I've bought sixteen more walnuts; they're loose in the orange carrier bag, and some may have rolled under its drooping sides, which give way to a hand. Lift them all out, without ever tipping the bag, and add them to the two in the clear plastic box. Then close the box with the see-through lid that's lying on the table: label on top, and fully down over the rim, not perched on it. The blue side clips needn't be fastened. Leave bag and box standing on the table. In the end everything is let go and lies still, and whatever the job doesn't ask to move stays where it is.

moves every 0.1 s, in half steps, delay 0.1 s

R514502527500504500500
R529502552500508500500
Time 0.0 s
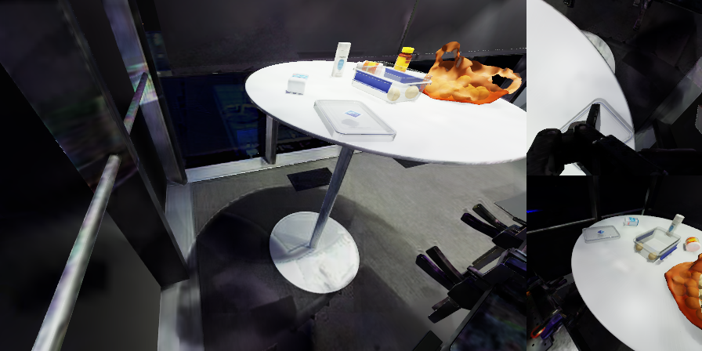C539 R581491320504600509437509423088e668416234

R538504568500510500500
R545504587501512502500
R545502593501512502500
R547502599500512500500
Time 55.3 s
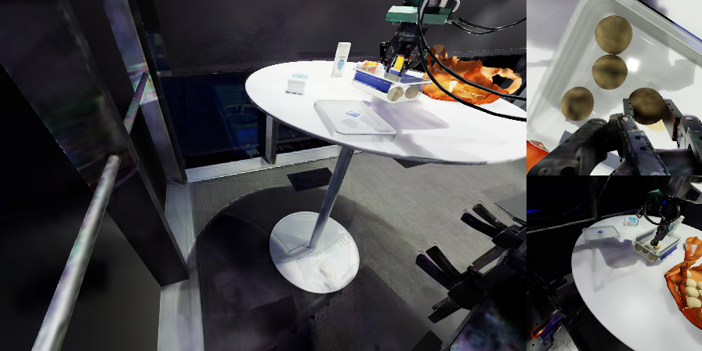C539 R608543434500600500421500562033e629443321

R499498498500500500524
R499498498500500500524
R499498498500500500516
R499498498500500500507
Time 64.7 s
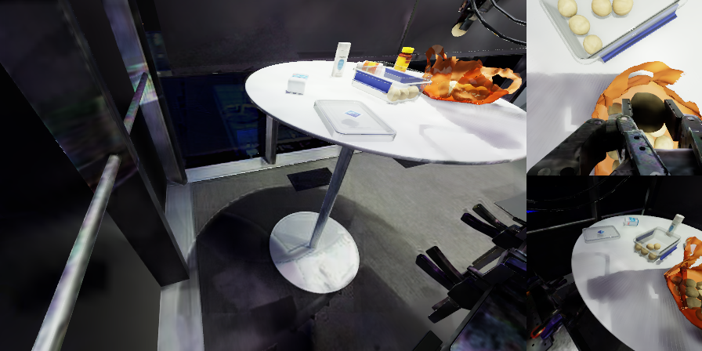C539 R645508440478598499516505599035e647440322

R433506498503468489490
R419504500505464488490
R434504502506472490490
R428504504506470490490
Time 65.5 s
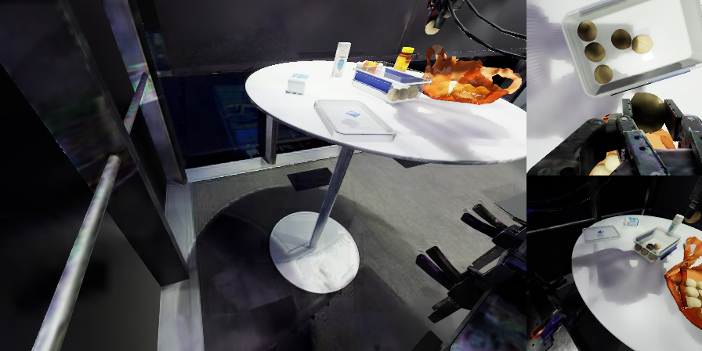C539 R623508438488599496491503600035e638440321

R429528512506470490490
R416536513507468488490
R436532516507474490490
R441550519507474490490
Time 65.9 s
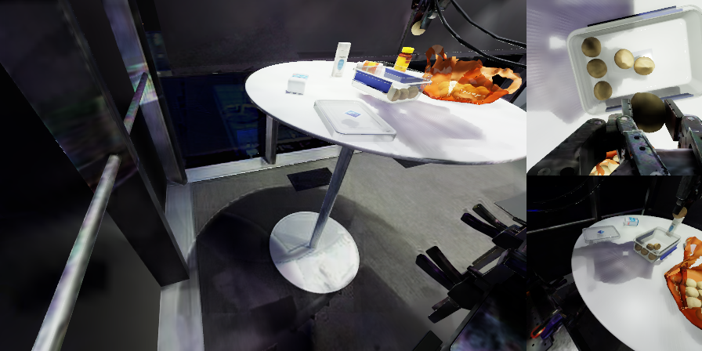C539 R613509437493600496481502598035e634441320

R447566519507474490490
R447582519507472490490
R457598518506476492490
R468610513504478493490
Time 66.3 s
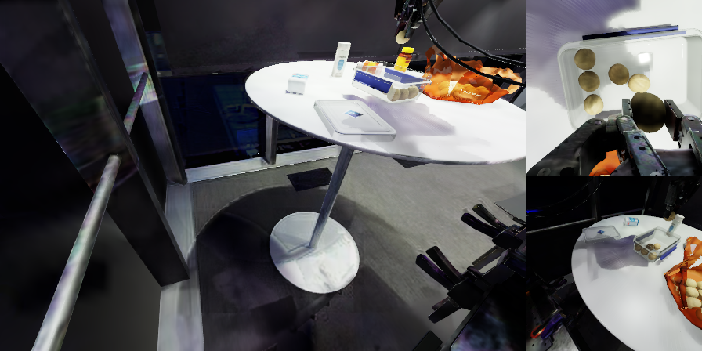C539 R605516437497600498472501596035e630443321

R482608511505482495490
R492584508505484496490
R496572507503488497490
R495560505504490499490
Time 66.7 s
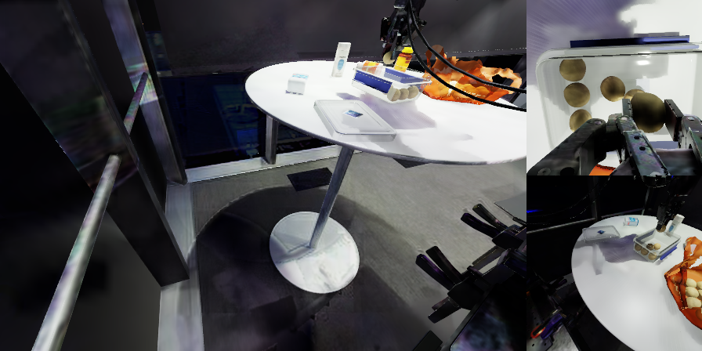C539 R602530438499600498467501594035e627447323

R495554505504492499490
R495552505504492499490
R495548505504492499490
R493544506504492499490
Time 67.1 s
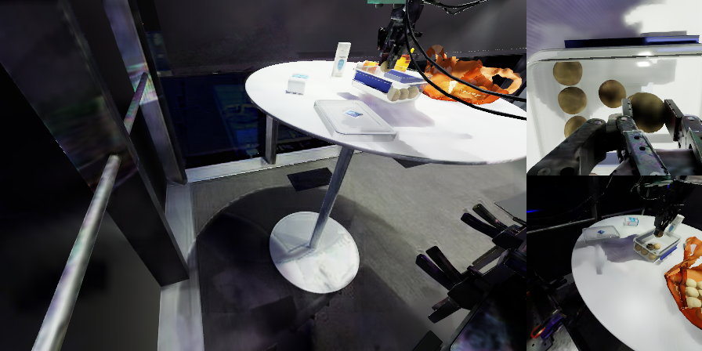C539 R602536438500600499466501594035e627448323

R493540506504492499490
R493536504502492499490
R493536504502492499490
R493536506502492499490
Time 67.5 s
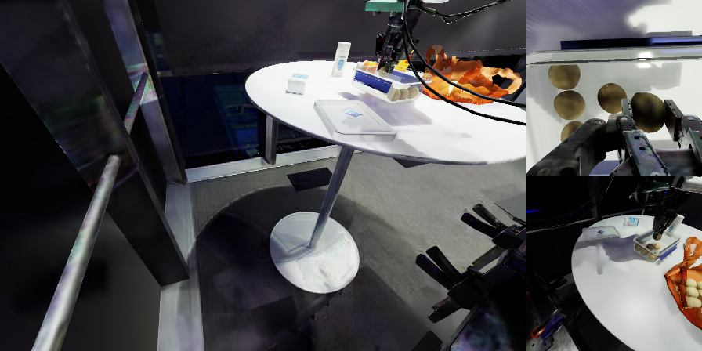C539 R602539438500600498466502594035e626449324

R493530506504492501490
R493524506504492501490
R493520506504492501490
R493516504502492501490
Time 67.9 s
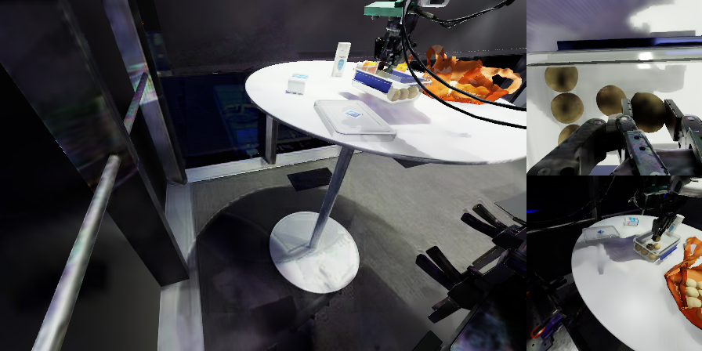C539 R602541438500600499466501594035e626449324

R493516504502492499490
R493516504502492499490
R493514504502494499490
R497512503
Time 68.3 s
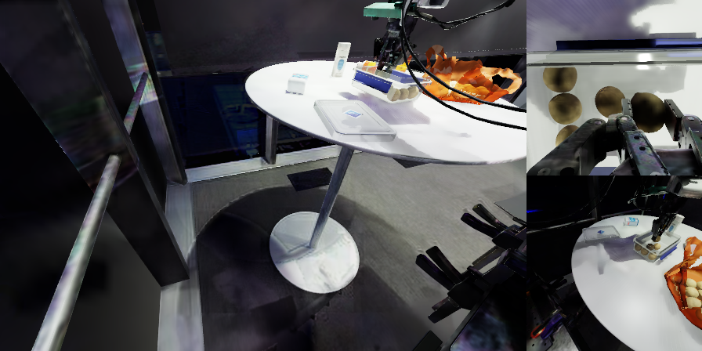C539 R602542439500600499464501593035e626450324

R499506502
hold
R502498501
R502496501
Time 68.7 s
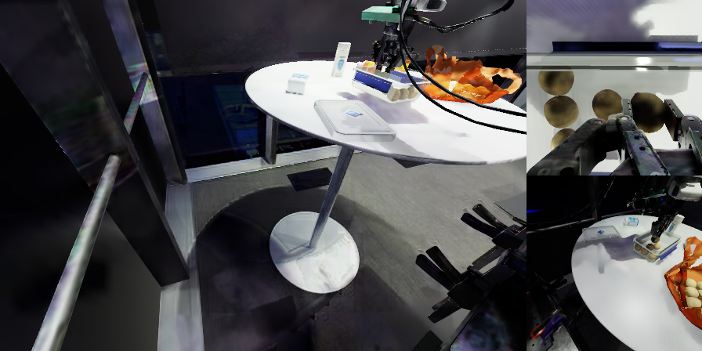C539 R601544439501600500463501593035e625450324

hold
hold
hold
hold
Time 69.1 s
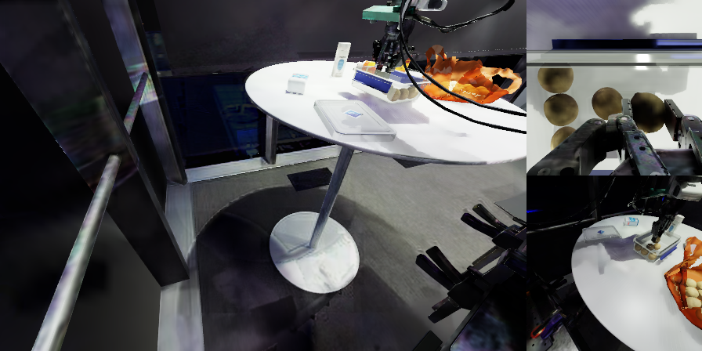C539 R602544439501600500463500593035e625450324

hold
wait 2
R500498500500500500515
R500498500500500500515
R500498500500500500515
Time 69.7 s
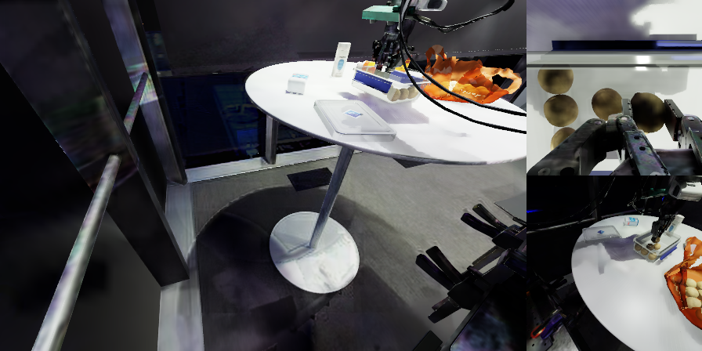C539 R601544439500600500463500593038e625450324

R500498500500500500509
hold
hold
hold
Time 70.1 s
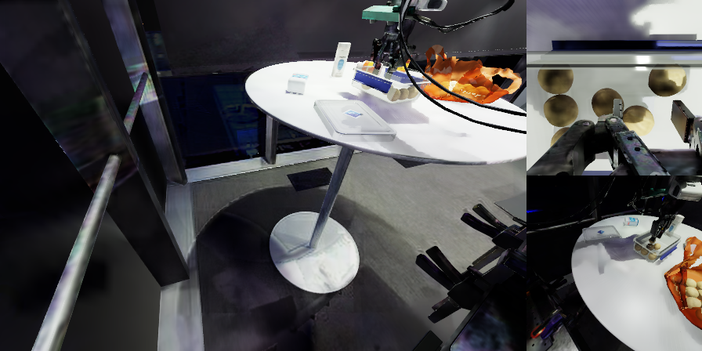C539 R601544439500600500463500593050e625450324

hold
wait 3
R499462498
R499424498
R503384497498494501500
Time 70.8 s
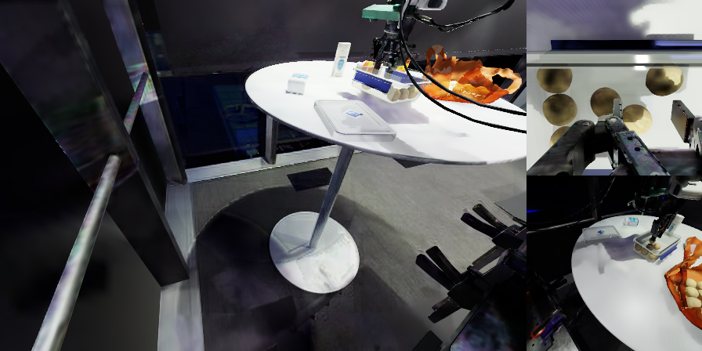C539 R601542440500600500463500593050e625450324

R506358492498490501500
R529356492498480499500
R552364494498474499500
R580400496497472497500
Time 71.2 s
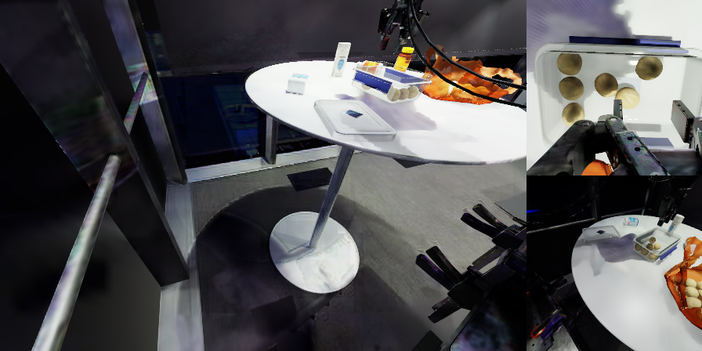C539 R601522440498600501457498590050e627445322

R599434499499472496500
R604462500498472494500
R605484497496472495500
R604496493496472495500
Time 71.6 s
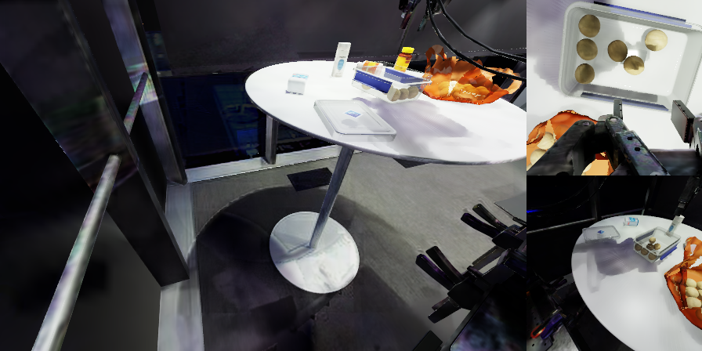C539 R613510441498600502445497584050e633442321

R603504490496472495500
R604506487496470495500
R606506487496470495500
R604504487498470494500
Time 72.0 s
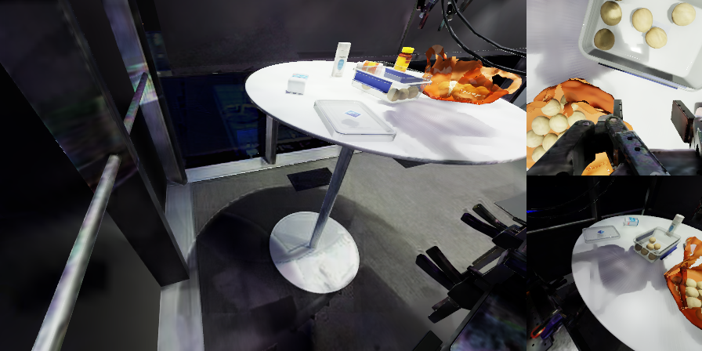C539 R628510442498600501434498575050e638441321

R604504487499472496500
R603506488499472496500
R601506490499472496500
R602506492501472496500
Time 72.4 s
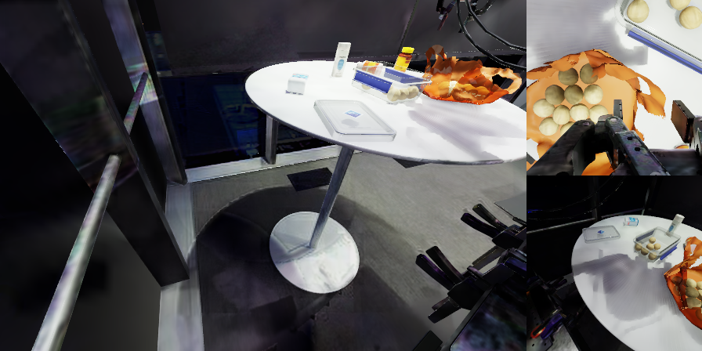C539 R643510441498600500424499565050e643440322

R600506493501474496500
R593506492501476496500
R571506494501482496500
R559506496501484496500
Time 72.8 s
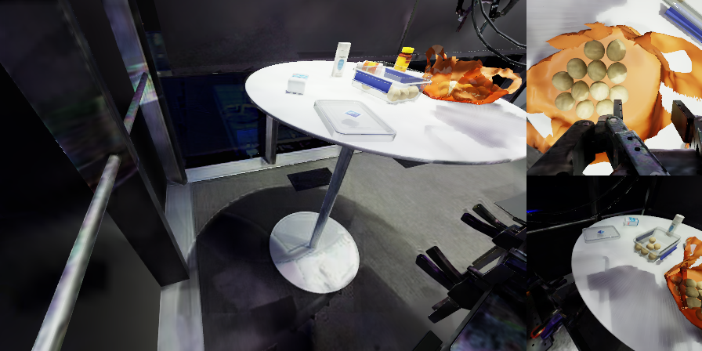C539 R657510441498600500417499556050e648440322

R551506496501488496500
R547506497501488496500
R543506498501490496500
R539508499501492496500
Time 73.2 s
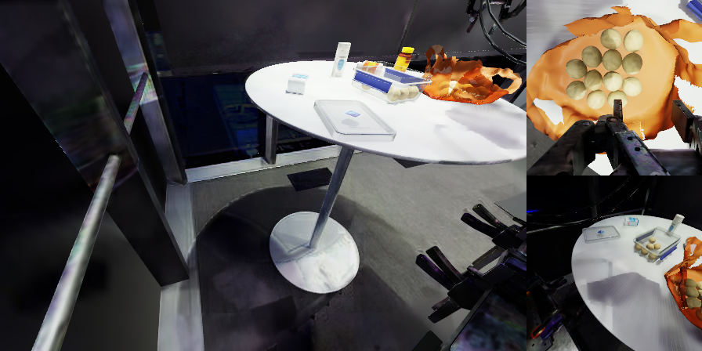C539 R664510441498600500414498550050e650440322

R535508500501494496500
R532508501501494496500
R530508502501494496500
R528508503501494496500
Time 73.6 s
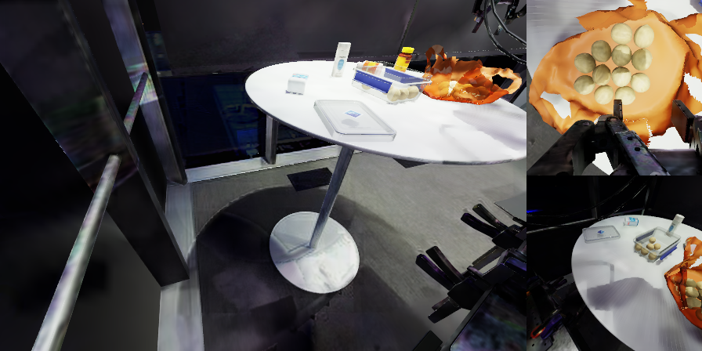C539 R668510441498600500412498548050e652440322

R528508503500496494500
R522508504500496494500
R516508504
R514508504
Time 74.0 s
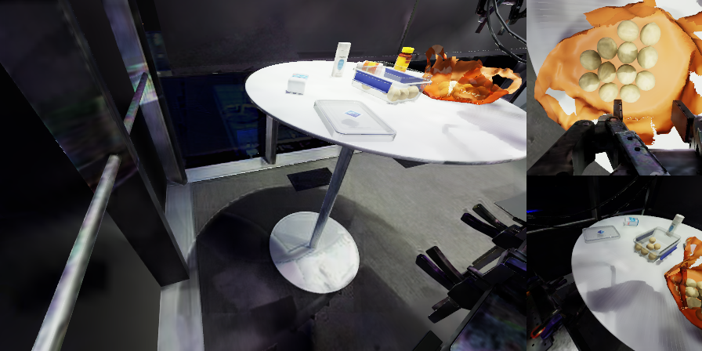C539 R671510440498600500412498547050e652440322

R512508505
R512508505
R512508505
R510508506
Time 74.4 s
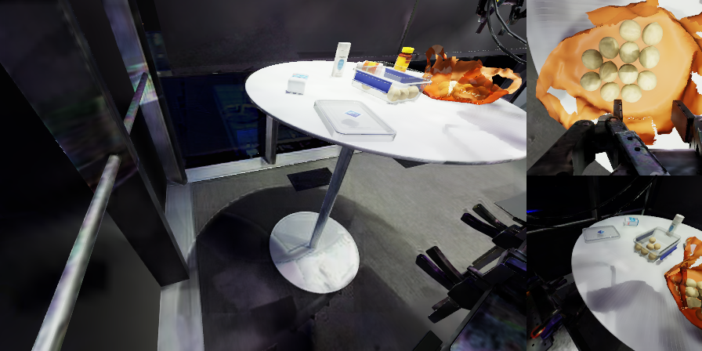C539 R671511440499600500411499546050e652440322

R507506504
R503506503
R501504502
hold
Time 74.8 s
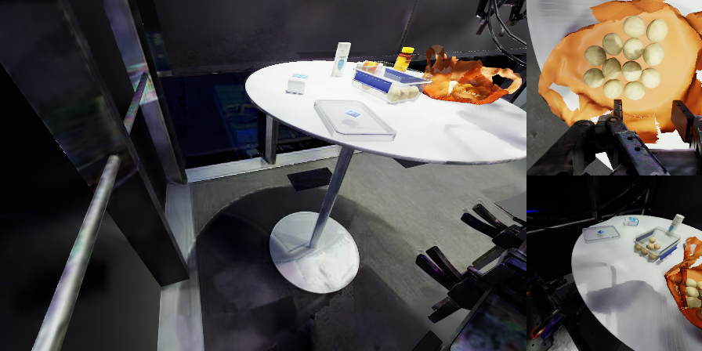C539 R672511441500600500411500545050e653440322

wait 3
R488520487493488504500
R478540473487476506500
R471554464479462508500
R472558458475454507500
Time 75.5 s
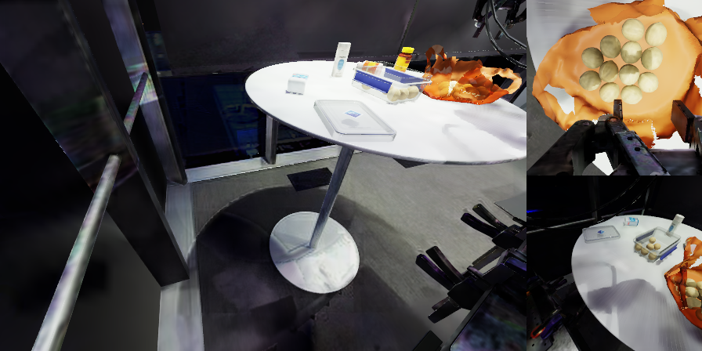C539 R670514440499600498409500540050e653441323

R475554457473452508500
R479548462474450510500
R484544467476450509500
R487542470476450509500
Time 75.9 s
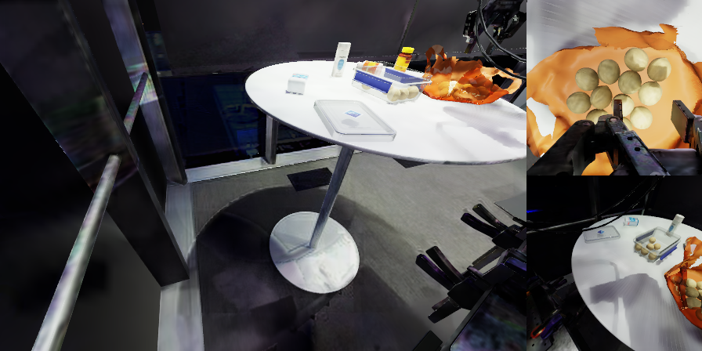C539 R666524434498599485402501519050e653444326

R490546472476448509500
R490550472476448509500
R491562469476452509500
R493568469477458508500
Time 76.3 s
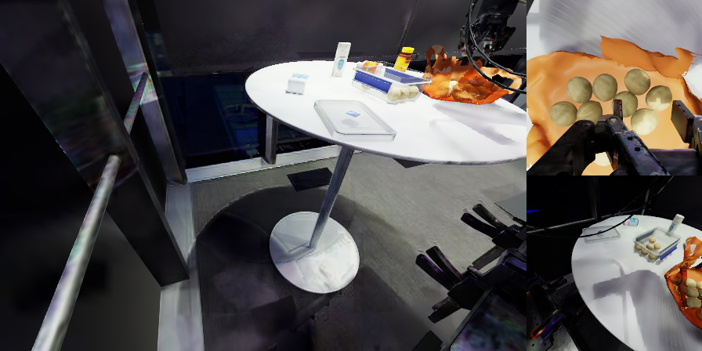C539 R664532429499597474400498496050e653449329

R495556474483468507500
R500550477489478505500
R500538479493486504500
R503534481497492503500
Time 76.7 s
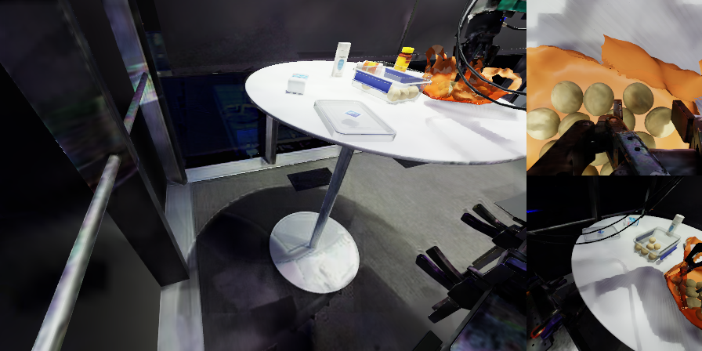C539 R663542426501594467402495483050e653454332

R501530481499494502500
R501526481499494502500
R499520482499494502500
R500516484
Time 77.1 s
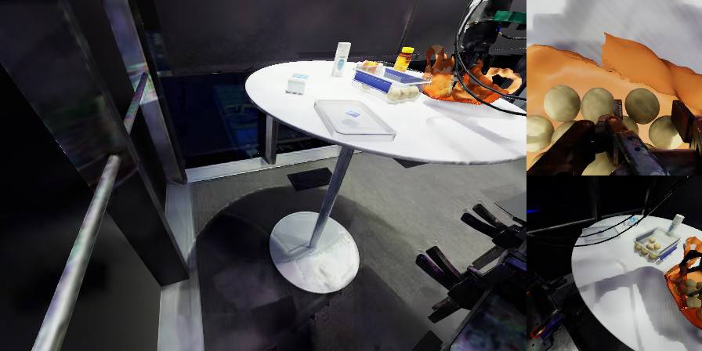C539 R663547424501594466402494482050e653455332

R500512484
R500512484
R500512484
R500506484
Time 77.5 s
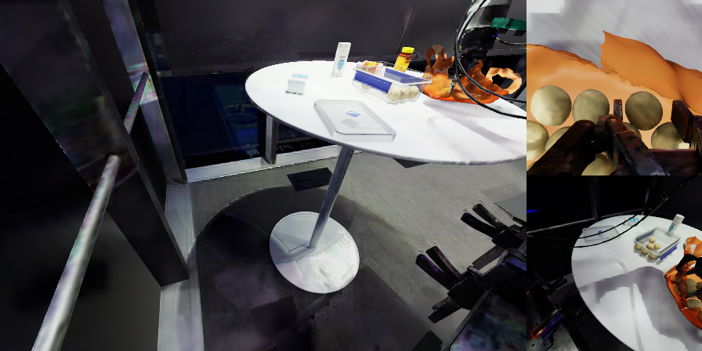C539 R663550423501594466402494481050e652455332

R500498485
R501492487
R499490488
R499490488
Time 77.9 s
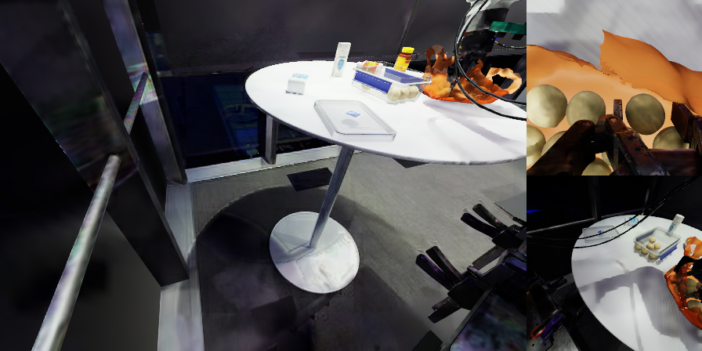C539 R663552423501594466402494481050e652454332

R499490488
R499490490
R500492492
R498494494
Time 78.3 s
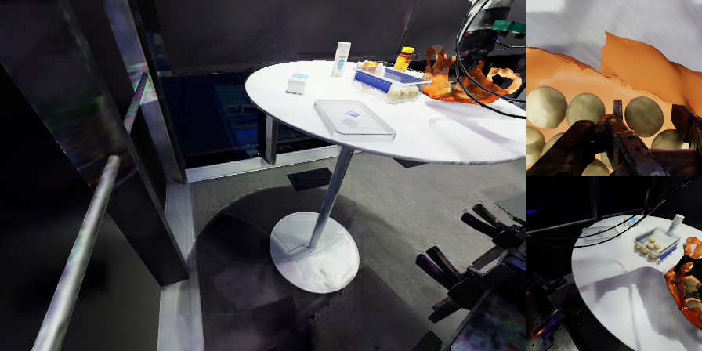C539 R663551422501594466402493480050e652453331

R499498496
hold
hold
hold
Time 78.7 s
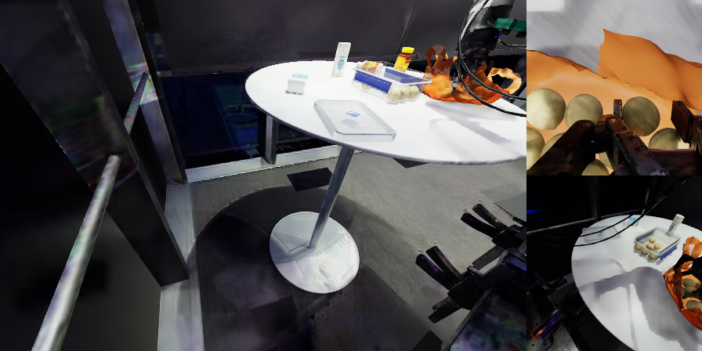C539 R663550421501594466402493479050e652452330

R503502503
R503502503
R503502503
R503502503
R503502503
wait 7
R501502502500500500460
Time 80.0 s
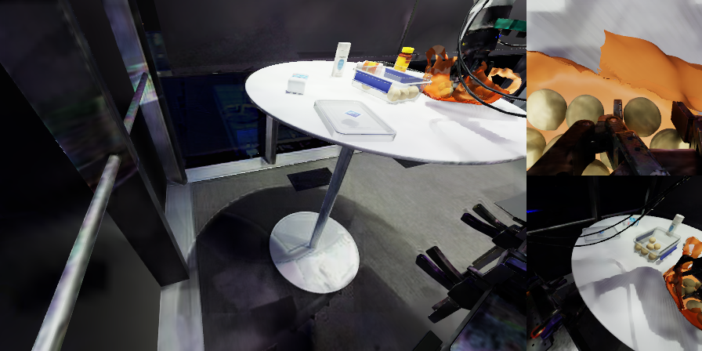C539 R663550421501594466402493479050e652452330

R501502502500500500460
R501500502500500500460
R501500502500500500464
R501500502500500500466
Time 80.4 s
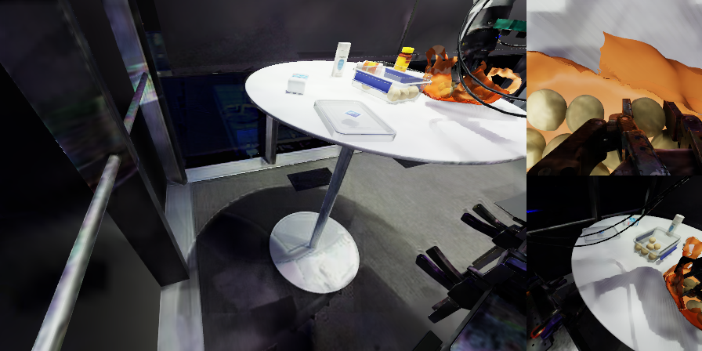C539 R663551421501594466402493479034e652452331

R501500502500500500466
R501500502500500500466
hold
hold
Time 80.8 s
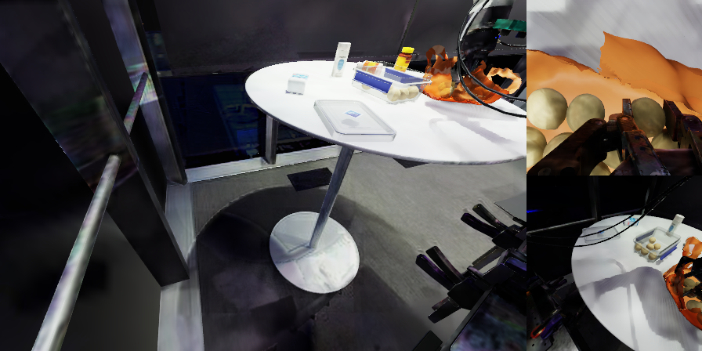C539 R663551422501594466402494479034e652452331

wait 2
R499464513
R499426525
R498388538506506500490
R498364546512510499490
